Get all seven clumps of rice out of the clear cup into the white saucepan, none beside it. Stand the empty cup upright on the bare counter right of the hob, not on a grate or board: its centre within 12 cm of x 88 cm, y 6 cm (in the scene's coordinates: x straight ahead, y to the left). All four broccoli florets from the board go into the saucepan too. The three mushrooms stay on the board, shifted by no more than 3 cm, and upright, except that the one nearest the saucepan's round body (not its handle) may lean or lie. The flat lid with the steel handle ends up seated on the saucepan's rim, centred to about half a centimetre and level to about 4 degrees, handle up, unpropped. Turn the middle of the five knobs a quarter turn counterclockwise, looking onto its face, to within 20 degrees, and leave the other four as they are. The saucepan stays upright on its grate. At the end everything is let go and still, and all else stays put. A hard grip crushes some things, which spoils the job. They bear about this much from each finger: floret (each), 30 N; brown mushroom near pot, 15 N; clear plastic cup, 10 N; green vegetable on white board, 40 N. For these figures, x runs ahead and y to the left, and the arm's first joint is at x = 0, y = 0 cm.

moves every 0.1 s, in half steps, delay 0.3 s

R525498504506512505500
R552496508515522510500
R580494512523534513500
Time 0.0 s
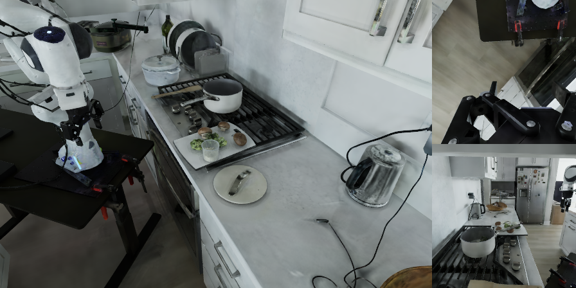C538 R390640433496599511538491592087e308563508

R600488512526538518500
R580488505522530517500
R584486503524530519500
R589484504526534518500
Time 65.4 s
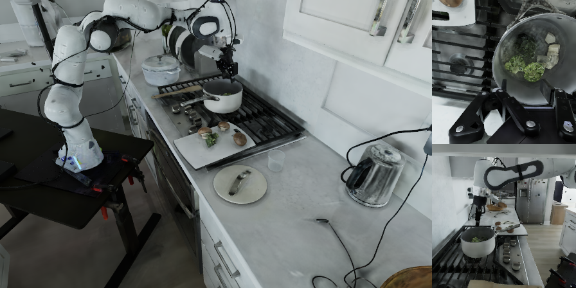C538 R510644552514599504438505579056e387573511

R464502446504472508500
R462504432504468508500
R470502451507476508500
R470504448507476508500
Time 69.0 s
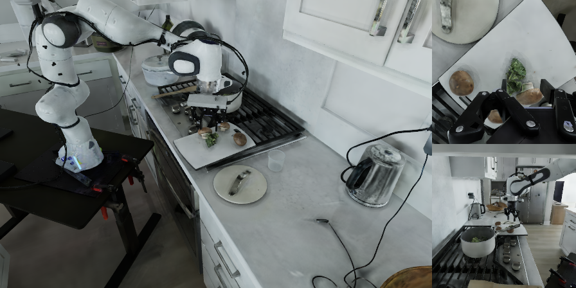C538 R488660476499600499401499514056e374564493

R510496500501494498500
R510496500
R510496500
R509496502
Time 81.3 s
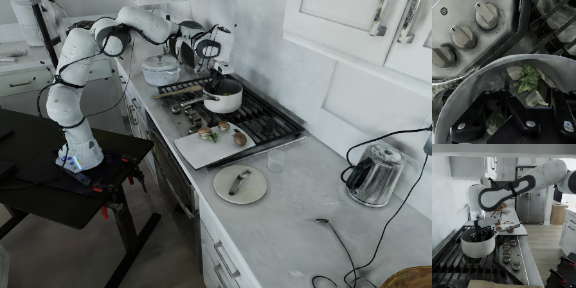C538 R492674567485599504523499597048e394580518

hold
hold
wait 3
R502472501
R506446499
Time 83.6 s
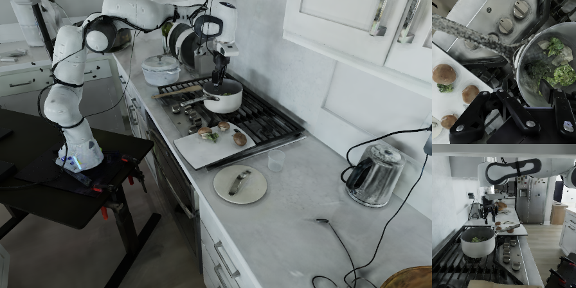C538 R497645539489599502534502594054e388573509

R480518406499504492500
R480520406499504492500
R482520407501504493500
R482522407501504493500
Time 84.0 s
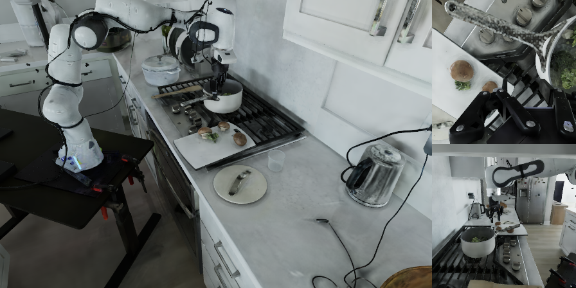C538 R496648524491600502538502592054e384570505

R485522406499504492500
R485524409499504492500
R484522414499502492500
R485520422499502492500
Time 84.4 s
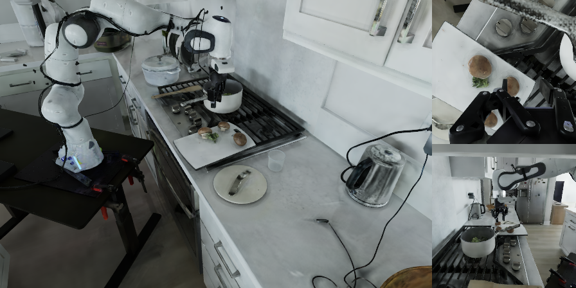C538 R495652510493600501543502590054e381567502

R488514432501502493500
R489510443501500493500
R491506457501498493500
R492502468501498493500
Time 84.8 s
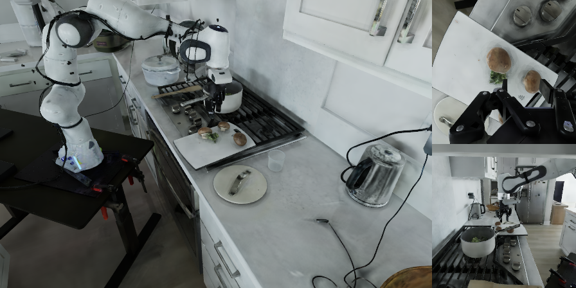C538 R494657497496600500546502589054e379566499

R493500474501498493500
R493500477
R493498477
R493498477
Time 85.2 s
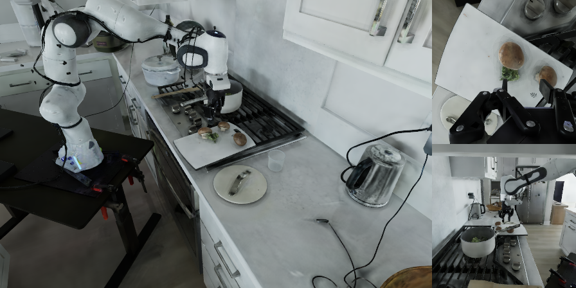C538 R493659490497600500548501588054e378566497

R496498476501498496500
R496498476
R495496483
R496496489
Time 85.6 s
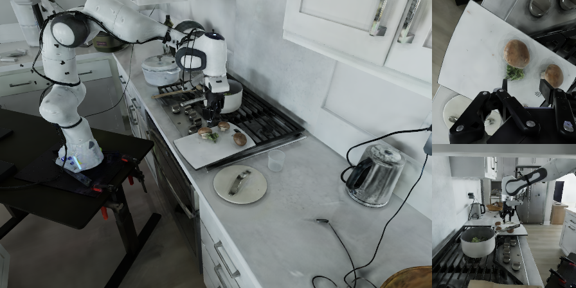C538 R493660487498600500548501587054e377566497

R498494493
R498494496
R498494496
R498494496
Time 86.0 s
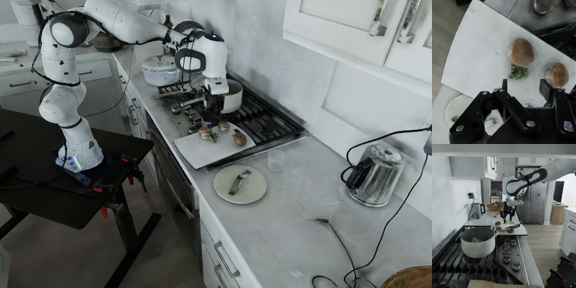C538 R493661485498600500549501587054e377566496

R497494498
R497494500
R498496503
R499498504
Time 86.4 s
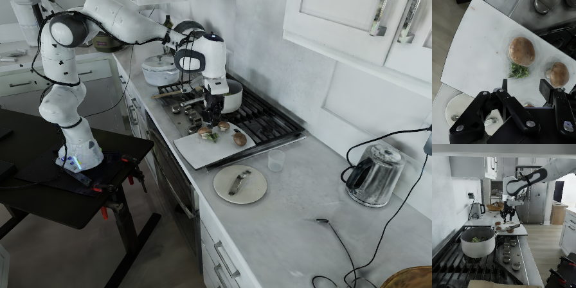C538 R493660484499600499548501588054e377566496

R501500506
R502502507
R503502505
R502502504
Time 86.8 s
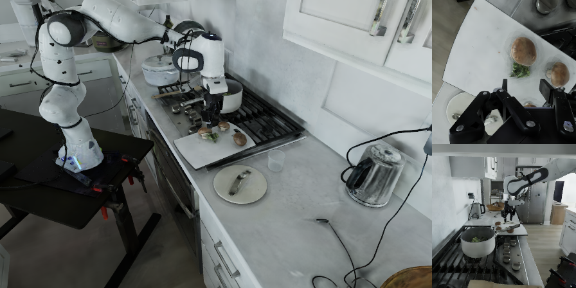C538 R492660484500600499547501588054e376565496

hold
hold
hold
hold
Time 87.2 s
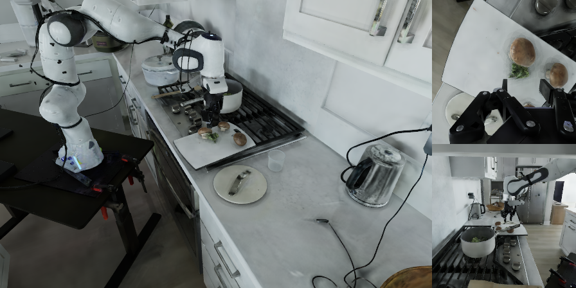C538 R492660485500600500547500588054e376565497

hold
R505524504
R508546509
R508570509
R509584507
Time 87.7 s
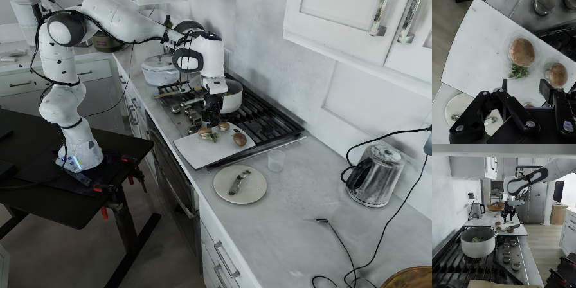C538 R492660485500600500548500588054e376565497

R509582505
R508572503
R506554502
R506540502
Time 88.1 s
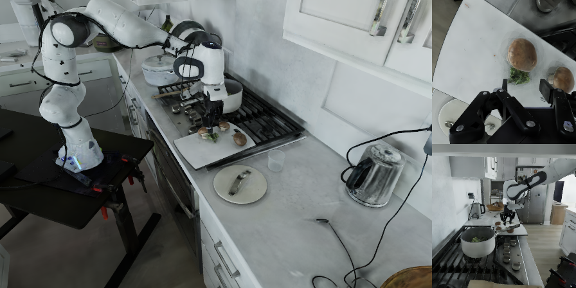C538 R493670486500600500547500588054e378566497

R506524502
R505512504
R505506504
R505504504
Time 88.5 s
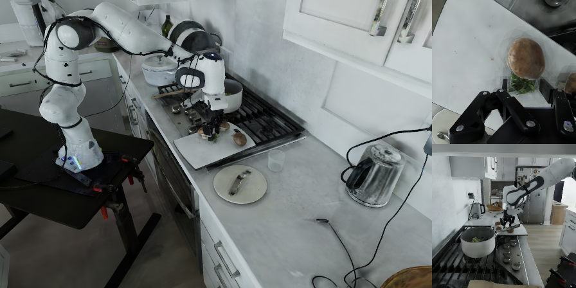C538 R493677486500600500547500588054e381568497

R497504488
R487504472
R478504457
R472502448
R468498444
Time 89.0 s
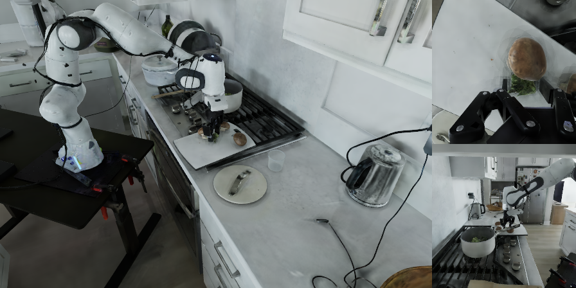C538 R493678485500600500548500588054e381568496

R465494447
R464490452
R463490453
R471490469
